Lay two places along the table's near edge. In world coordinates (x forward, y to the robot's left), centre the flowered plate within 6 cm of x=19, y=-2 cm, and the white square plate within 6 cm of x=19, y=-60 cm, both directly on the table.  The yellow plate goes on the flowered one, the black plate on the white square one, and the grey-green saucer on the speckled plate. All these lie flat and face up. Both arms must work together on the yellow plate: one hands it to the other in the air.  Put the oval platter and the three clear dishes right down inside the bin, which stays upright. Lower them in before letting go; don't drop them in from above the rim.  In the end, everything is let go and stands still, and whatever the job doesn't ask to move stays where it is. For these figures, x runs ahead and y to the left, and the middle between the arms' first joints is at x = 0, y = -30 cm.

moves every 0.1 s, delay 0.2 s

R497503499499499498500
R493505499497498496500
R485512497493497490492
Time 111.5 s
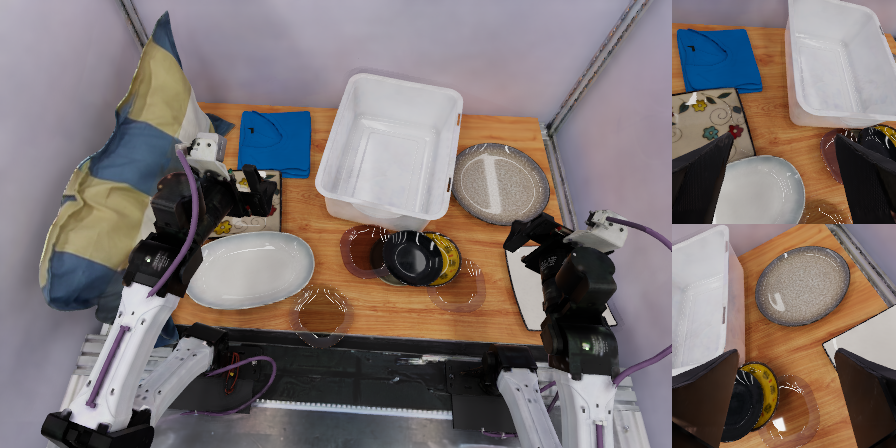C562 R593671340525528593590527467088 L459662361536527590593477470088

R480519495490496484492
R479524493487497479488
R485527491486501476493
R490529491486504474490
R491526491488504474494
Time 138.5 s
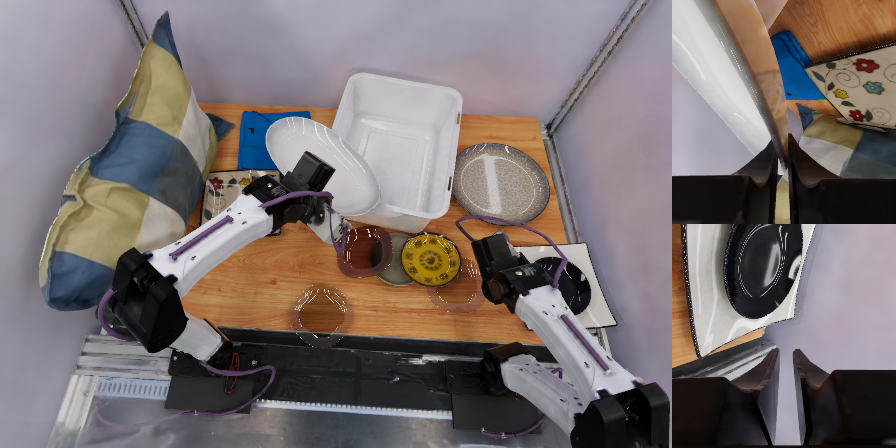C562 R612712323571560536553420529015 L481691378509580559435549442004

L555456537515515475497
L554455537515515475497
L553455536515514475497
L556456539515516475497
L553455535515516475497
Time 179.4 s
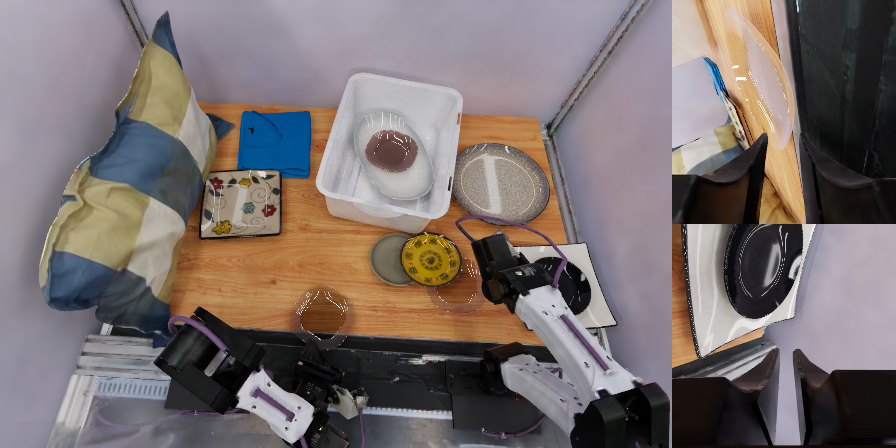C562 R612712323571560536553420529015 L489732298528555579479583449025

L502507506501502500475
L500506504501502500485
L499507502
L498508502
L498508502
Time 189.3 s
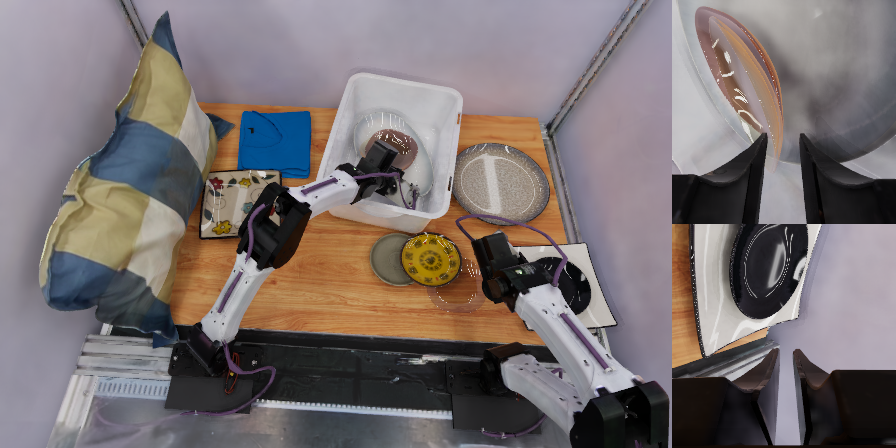C562 R612713323569563535557423529015 L529728417537571560460570442026

R484507504501505522500 L489446482
R484507504500505521500 L491442485
R484506504500504521500 L492442485499498500500
R484506505500505521500 L492441485
R487504504501504517500 L495445488
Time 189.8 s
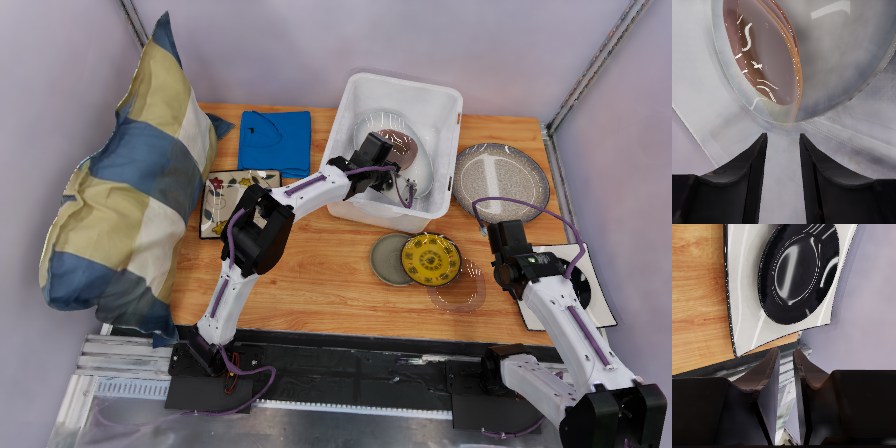C562 R607714325555577531575437521015 L525716412537571559459570441026

R485504505501504518500 L488442484500494499500
R484504506501504519500 L480441479500491499500
R484503506502505520500 L477442477499489500500
R483503507502505521500 L469448474499486500500
R481503507502505522500 L463456471499483501500
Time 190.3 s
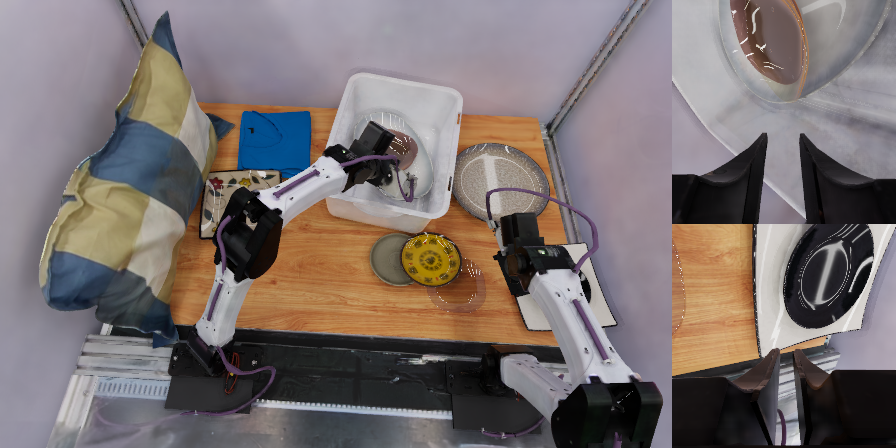C562 R604716326542586528587453516015 L522706408533575557458566438026

R481503508502505522500 L458467469497481502500
R481503508502505522500 L454479465496479503500
R481502508503504522500 L452487464496479504500
R481501509503504522500 L450492462496478505500
R484499509503503518500 L462489471498483504500
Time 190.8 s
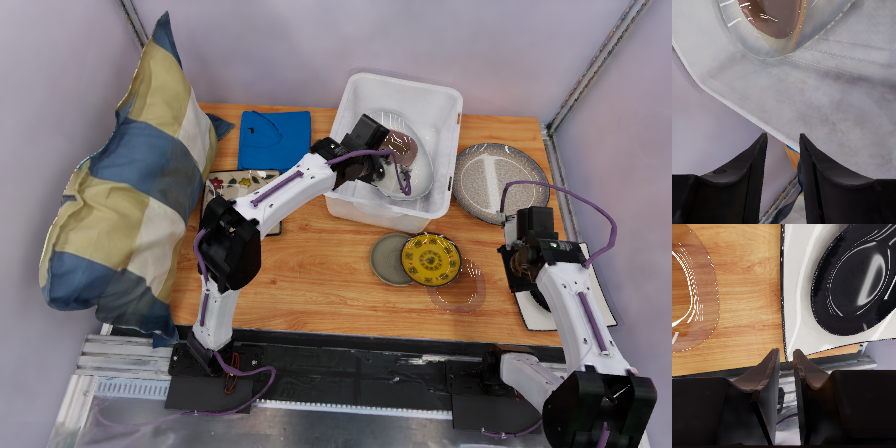C562 R600717328525593527596472508015 L510695401522577560467564430026

R483499510503503518500 L463485472500483504500
R483499510504503518500 L462485470501483504500
R483499510504504520500 L455487464501481505500
R485497510504503516500 L462485470501484504500
R485497511504503517500 L461483471503484504500
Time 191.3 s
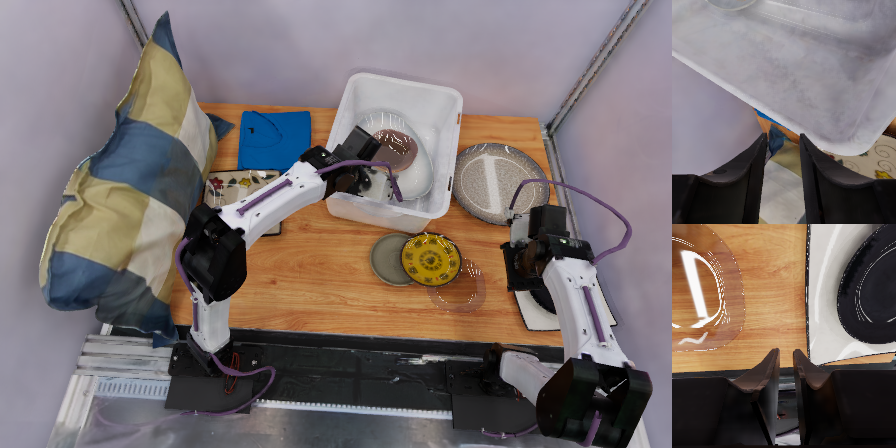C562 R597719329509596526599490502015 L497697392507580559476559423026

R484497513505503518500 L459484471503483504500
R484497514505505520500 L453488465503482506500
R486496513505504517500 L462486471503485505500
R484496515506503517505 L461485471504484505500
R484496515506503518505 L460485470505484506500
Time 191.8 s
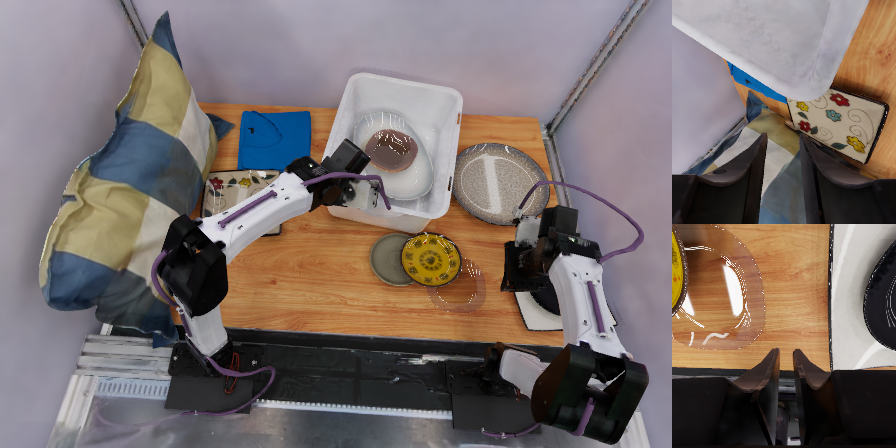C562 R594720329494596526600507495015 L485695383493580560485558420026

R483496516506504520500 L453487465505482507500
R486496514506503517500 L461487470504485507500
R485496514506503517500 L460487471506485507500
R484496514506504518500 L459489470507485507500
R483498513506505521500 L452493465507484509500
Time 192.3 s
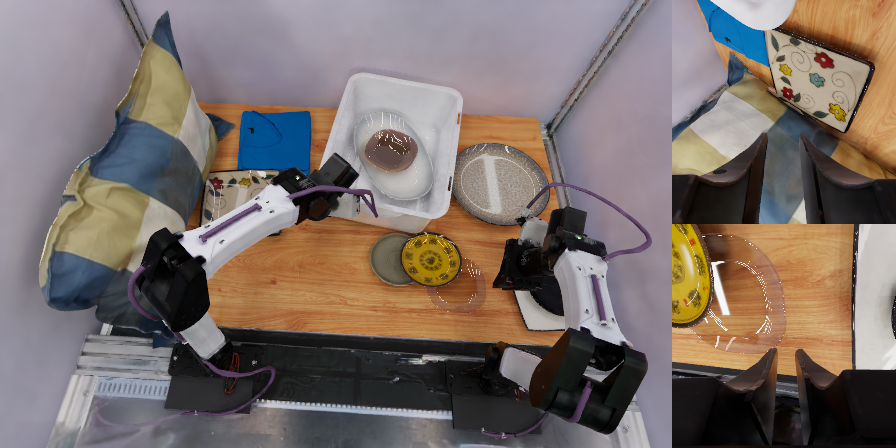C562 R590720332481594529597523490019 L473694374480577560494560420026

R485499511505503518500 L461490472506487507500
R484499510505503519500 L464497477507489506500
R481500509504503521500 L465508480507489506500
R481501508504504522500 L464516479507490507500
R481501508504505523500 L470522487507491505500
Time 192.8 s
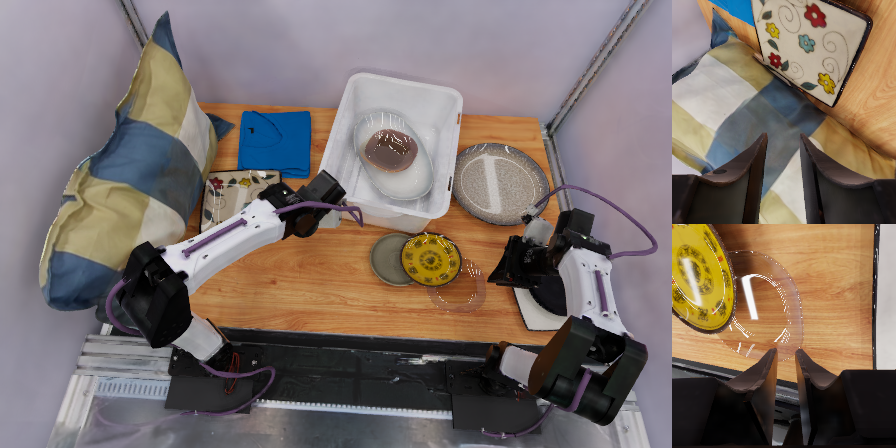C562 R588720335468589533591538485019 L461696366469574560500563422026

R481499509505505523500 L478524495508493502500
R481498510505505524500 L481528500508494500500
R483497509505504519500 L485517502508495500500
R483496509505504519500 L488517504508496500500
R484495508506503518500 L491516506508497500500
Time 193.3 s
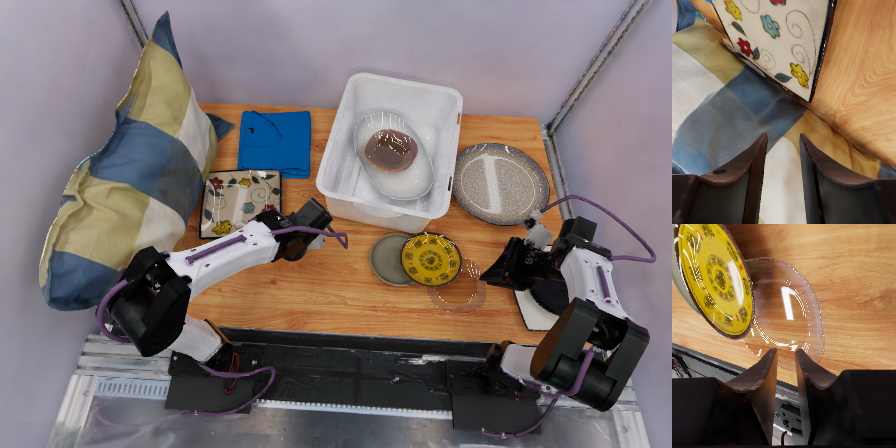C562 R585721336454581537580556479019 L452710360461572558500562422026

R485495508505503519500 L489520505507497501500
R486496507505503518500 L488519504505498502500
R487495507505503516500 L490515505504498503500
R489494505505502513500 L492507505504498503500
R491493505504501512500 L493504504504498503500
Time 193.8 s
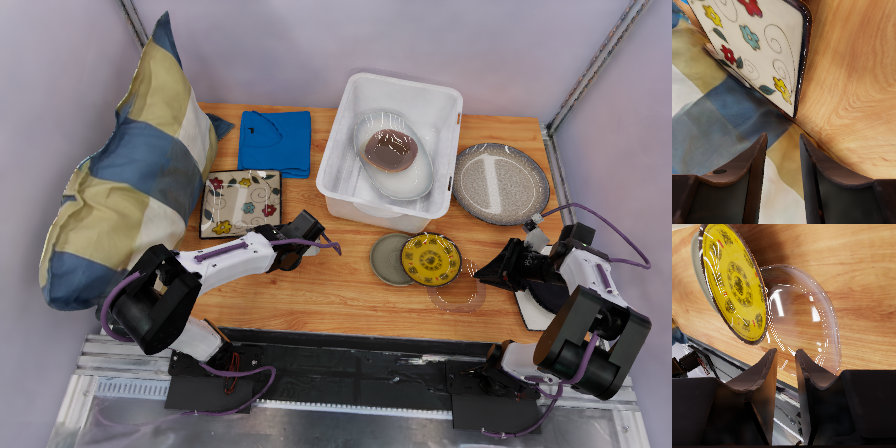C562 R582722338445573540571567477019 L449720360463571560503565424026

R493492504504501511500 L493504503503499503500
R493493503504501510500 L491505501502498504500
R494492503504501510500 L490506501501498504500
R493492503504501510500 L491505501501498504500
R494493502503500509500 L490505500501498504500
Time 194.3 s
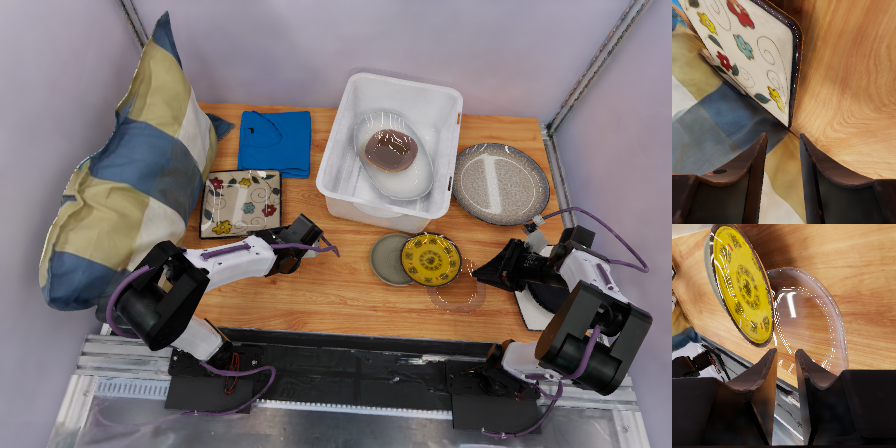C562 R581722339441569542566571476019 L449724361464570561504567426026

R494494501502500508500 L491505500501498504500
R496496501502500505500 L492502500501498504500
R498498500 L492500500501498504500
L493497499501498504500
L492497499501498504500
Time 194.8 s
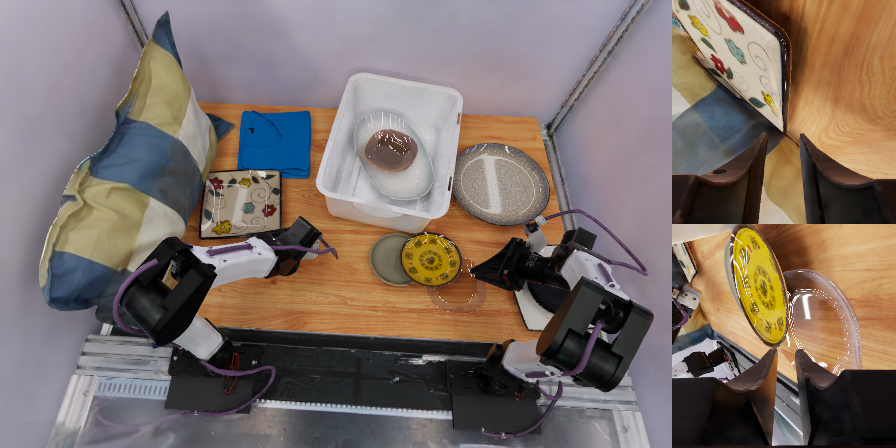C562 R580720340436562545559577478019 L448727361463570561504567426026

L492497498500498504500
L492497498500498504500
L492497498500498504500
L493498498500499504500
L495498498500499503500
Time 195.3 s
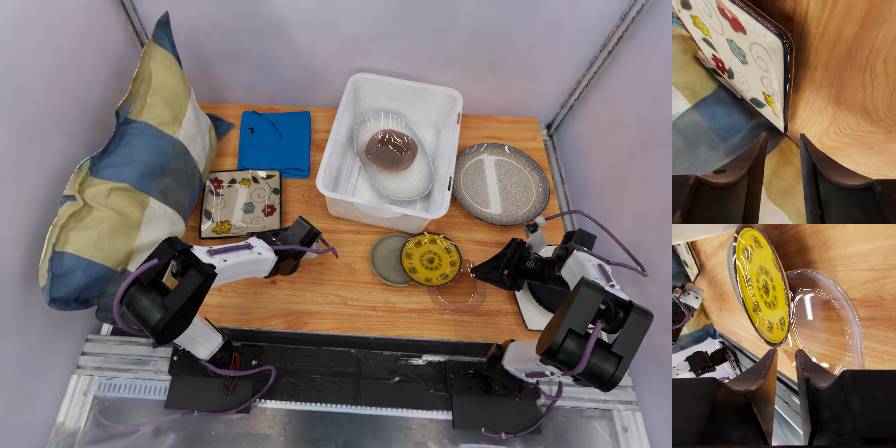C562 R580720340435561545558578478019 L448727362463569562504568427026

L496499498
L498500498
hold
hold
hold
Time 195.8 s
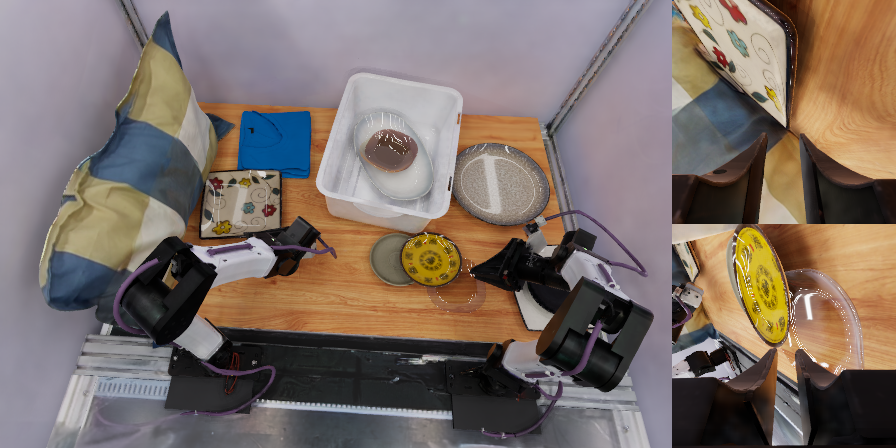C562 R580720340435561545559578478019 L446726361460568562503568427026

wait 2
R499502501
R497504502
R494507504501499500500 L500502502
R492510506 L499504503
R490511508502499501500 L498509505
R489512509 L498513509
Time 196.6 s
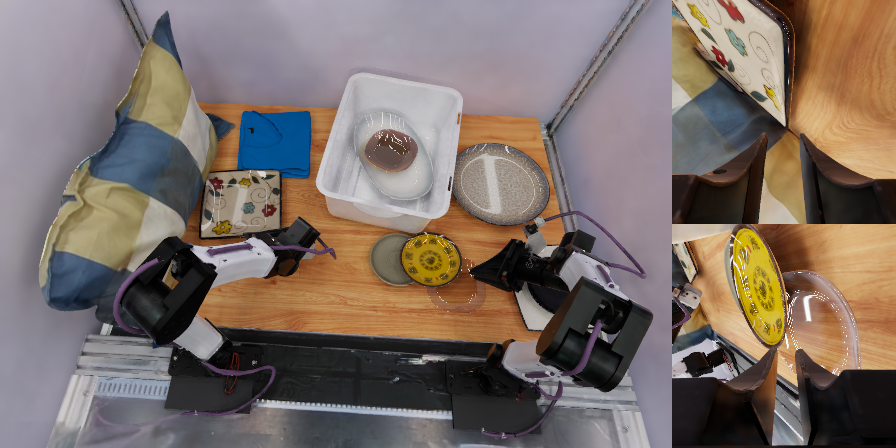C562 R579721340436561546559578479019 L446727361460568561503568427026

R489511510 L499515511
R489508511 L500514514
R490507512 L501512515502501497500
R490507512 L501512517503501497500
R490508512 L501512518502502496500
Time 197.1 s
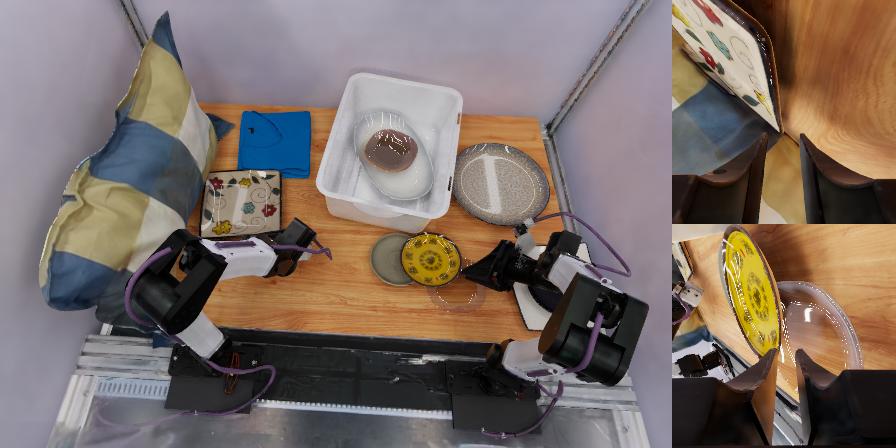C562 R576726341435560546559578481019 L443731362457568560502567425026

R490508511 L501512519502502496500
R491508510 L503508520502502496500
R493507510 L505505521502503496500
R496505508500501499480 L508502518502503495474
R498504506500501498480 L508500515502503496474
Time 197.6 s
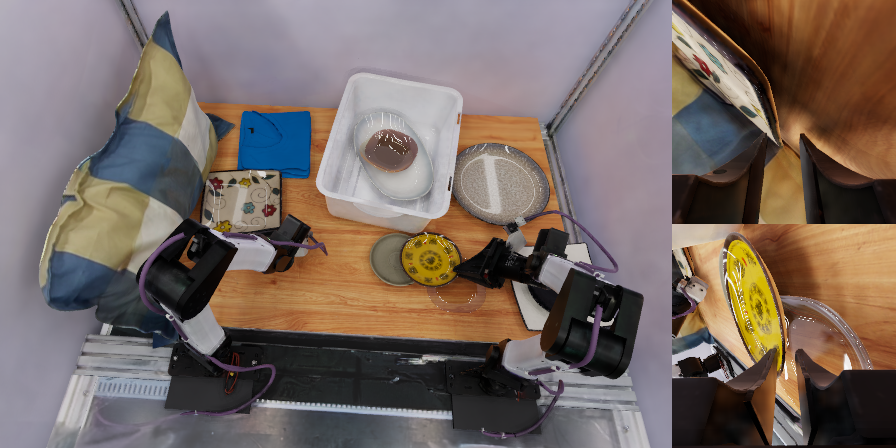C562 R572728344434559546558579482019 L440735366456567559502567426026

R500503505500501498488 L509500512501502496484
R501506503499501496500 L509503508500503496491
R502507503499501495500 L509503508500503496491
R502507503500501495500 L509503508500503496491
R503502501500501496496 L509503508500503496491
